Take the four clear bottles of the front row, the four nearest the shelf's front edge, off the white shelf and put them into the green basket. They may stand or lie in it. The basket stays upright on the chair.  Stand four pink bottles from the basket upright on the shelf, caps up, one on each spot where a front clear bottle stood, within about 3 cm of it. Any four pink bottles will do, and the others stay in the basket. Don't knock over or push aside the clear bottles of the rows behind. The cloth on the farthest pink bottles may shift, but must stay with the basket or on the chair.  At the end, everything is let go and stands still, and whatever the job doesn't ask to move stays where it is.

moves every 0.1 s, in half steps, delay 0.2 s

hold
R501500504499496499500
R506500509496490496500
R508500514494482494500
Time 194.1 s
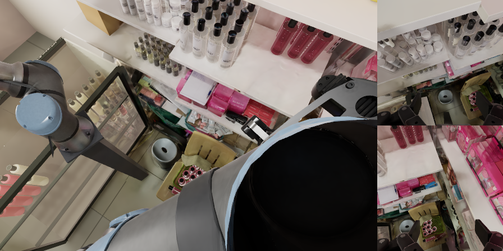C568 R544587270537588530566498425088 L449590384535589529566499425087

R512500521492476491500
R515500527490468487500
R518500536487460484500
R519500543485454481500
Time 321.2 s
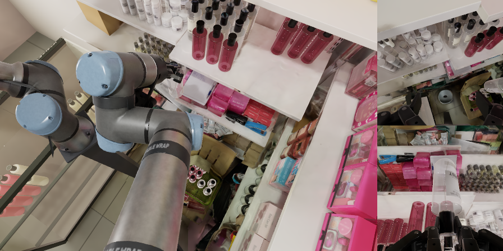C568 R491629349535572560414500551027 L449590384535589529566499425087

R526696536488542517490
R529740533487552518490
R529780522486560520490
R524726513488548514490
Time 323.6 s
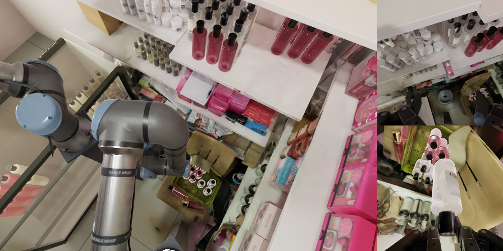C568 R503782303562578492510502599027 L449590384535589529566499425087

R507610343500526483490
R506580380502518487490
R504552421500512492490
R502530453500506494490
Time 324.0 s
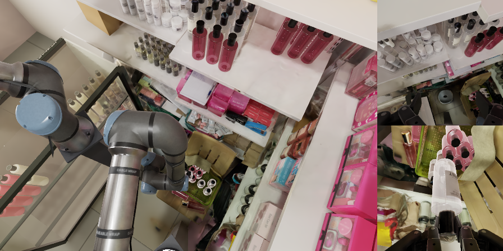C568 R504797283566573484522500597027 L449590384535589529566499425087

R500516475
R500508486
R500506492
R500504494
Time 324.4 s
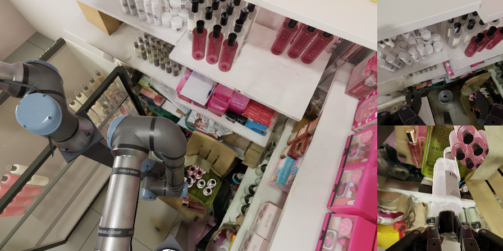C568 R504801278567572483525500597027 L449590384535589529566499425087

R500502497
hold
hold
hold
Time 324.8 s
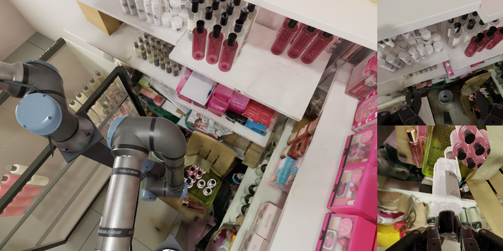C568 R504801277568572483525500597027 L449590384535589529566499425087

R507510496
R513520493499498501490
R520528489500496500490
R526534489500494500490
R527536488500494500490
R527538488500492500490
R528538486500492500490
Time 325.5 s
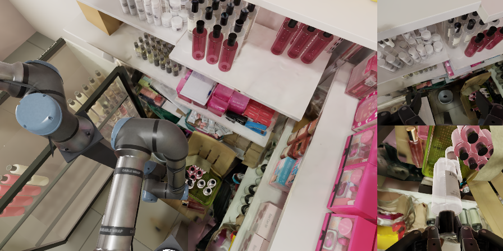C568 R506805276568572484523500597027 L449590384535589529566499425087

R528538486500492500490
R523530489
R521532490
R520534492501496501490
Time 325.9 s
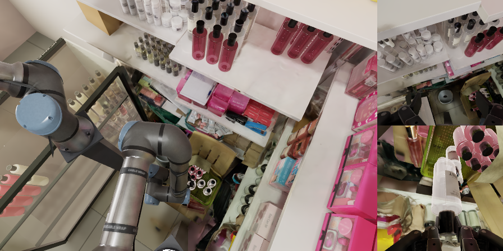C568 R509809274568572486520500598027 L449590384535589529566499425087

R517530492
R516534493
R513538493500496500490
R511542495
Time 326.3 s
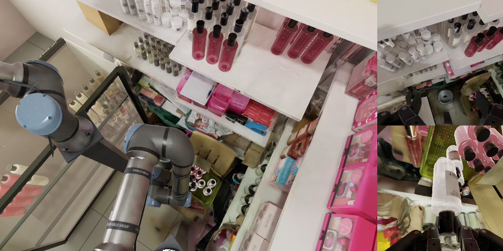C568 R511813273568572487518500598027 L449590384535589529566499425087

R510538496
R509538497
R506540500
R503544500
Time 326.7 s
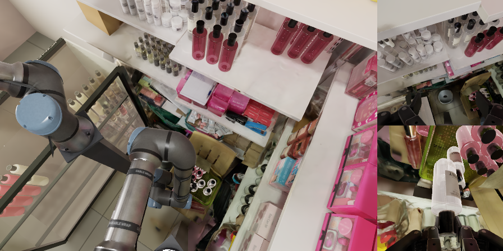C568 R513818273569572488517500599027 L449590384535589529566499425087

R503546500
R501548499
R501548499
R503548500
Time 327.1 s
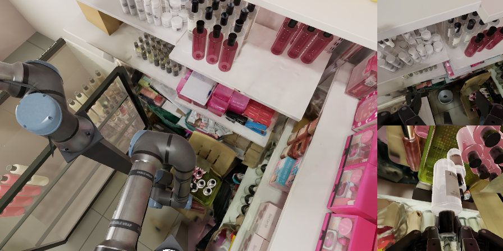C568 R513823273569572488517500599027 L449590384535589529566499425087

R503548500
R503540500
R503540500
R501542499
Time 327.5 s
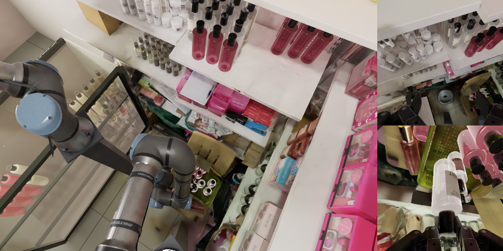C568 R513829273569572488517500599027 L449590384535589529566499425087

R501544499
R500546500
R500548500
R501548501
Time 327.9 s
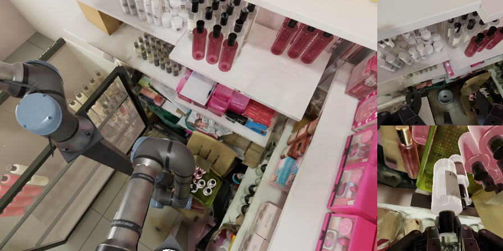C568 R513834272569572488517500599027 L449590384535589529566499425087

R501550501
R501550501
R500540500
R500540500
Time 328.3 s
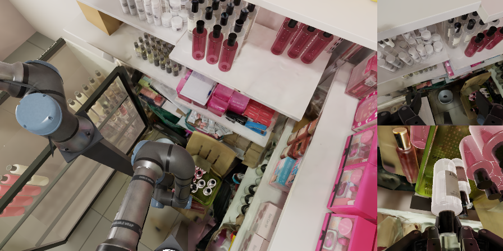C568 R513840273569572488517500599027 L449590384535589529566499425087

R501540499
R500542500
R500546500
R501548501
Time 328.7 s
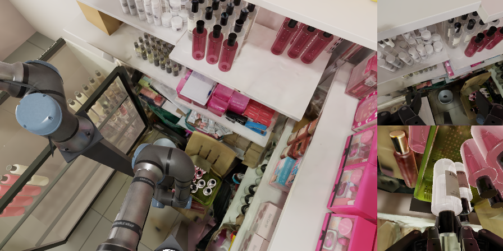C568 R513845273569572488517500599027 L449590384535589529566499425087

R501548501
R501548501
R500548500
R500540500
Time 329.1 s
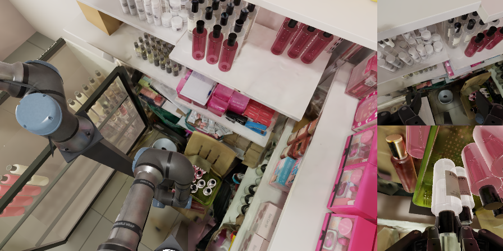C568 R513851273569572488517500599027 L449590384535589529566499425087

R500534500
R500528500
R500520500
R501514501
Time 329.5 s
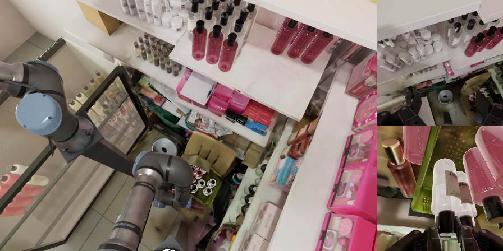C568 R513856273569572488517500599027 L449590384535589529566499425087

R501510501500500500518
R501506501500500500518
R500504500500500500518
R500502500500500500518
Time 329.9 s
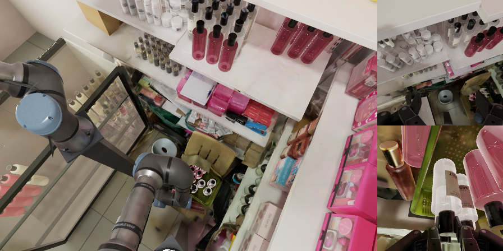C568 R513857273569572488517500599027 L449590384535589529566499425087

R500500500500500500517
hold
R493490501
R486482503
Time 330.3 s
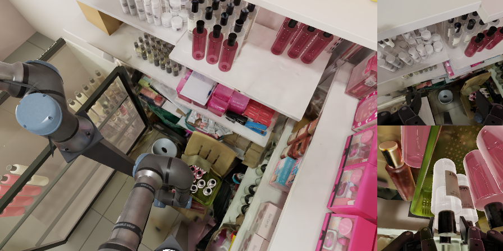C568 R513858273569572488517500599044 L449590384535589529566499425087

R479472504
R474464508
R472462508
R474458508
R477456508
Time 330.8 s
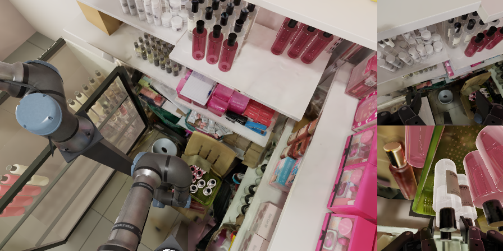C568 R511854273569572488517500599044 L449590384535589529566499425087

R480454508
R484462507
R489472505
R493482504
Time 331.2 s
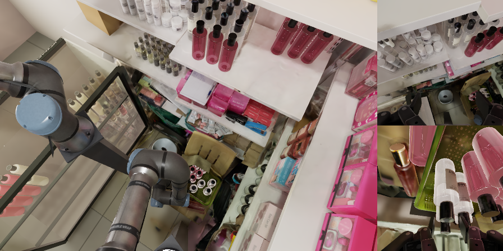C568 R508849273569572488517500599044 L449590384535589529566499425087

R497490503
R497494503
R499496504
R499498504
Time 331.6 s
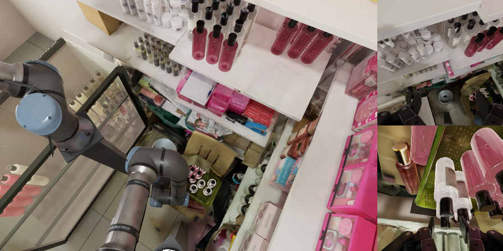C568 R507848273569572488517501599044 L449590384535589529566499425087

hold
hold
hold
hold
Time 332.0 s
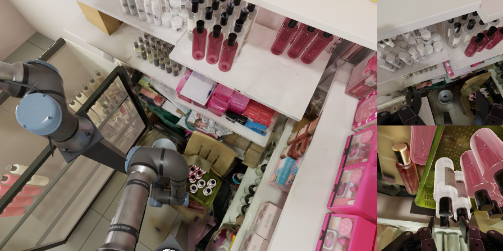C568 R507847274569572488517500599044 L449590384535589529566499425087

R494502511
R477506542
R452508583
R422508620
R399502643
R390494643
R402490617
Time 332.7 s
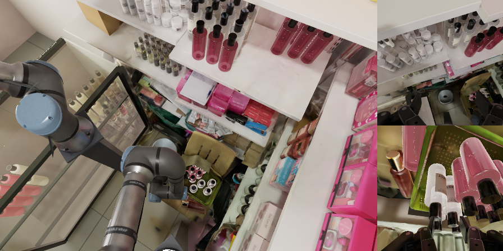C568 R501848284569572488517500599044 L449590384535589529566499425087

R430488580
R455492549
R477494525
R490498513
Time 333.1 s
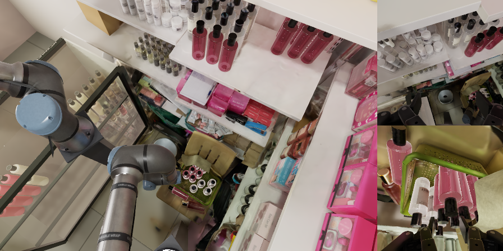C568 R490847297569572488517500599044 L449590384535589529566499425087

R494498506
hold
hold
hold
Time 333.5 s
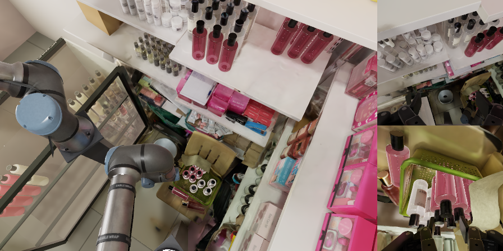C568 R489847299569572488517500599044 L449590384535589529566499425087

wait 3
R509508497
R516516499
R523524498
R531532492
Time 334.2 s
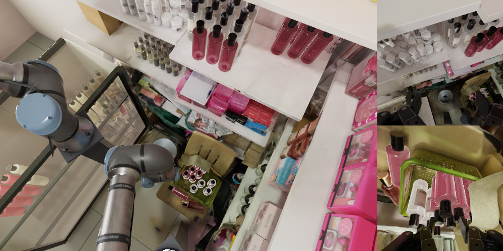C568 R489847299569572488517500599044 L449590384535589529566499425087

R534534492
R535536491
R535536491
R535538491
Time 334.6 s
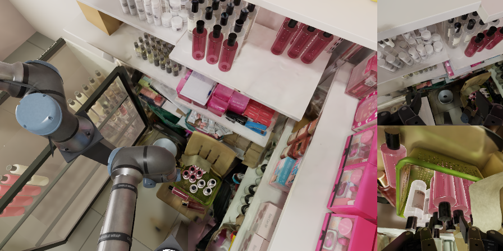C568 R492850299568572488517500599044 L449590384535589529566499425087

R537538489
R537538489
R530530491
R526524492
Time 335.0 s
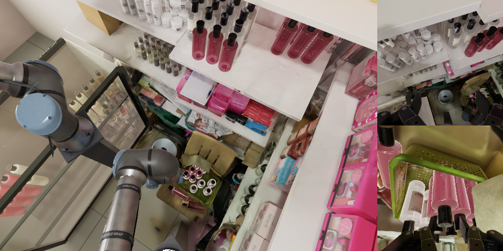C568 R496855299569572488517500599044 L449590384535589529566499425087

R520520492
R516516493
R513512493
R509508494500500500460
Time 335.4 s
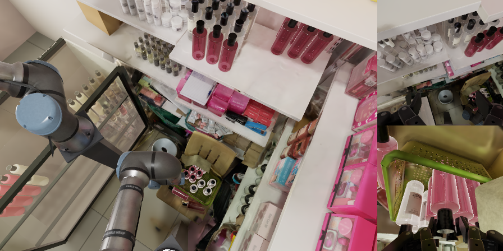C568 R499857298569572488517500599044 L449590384535589529566499425087

R506506494500500500460
R504504496500500500460
R503502494
R503502494500500500467
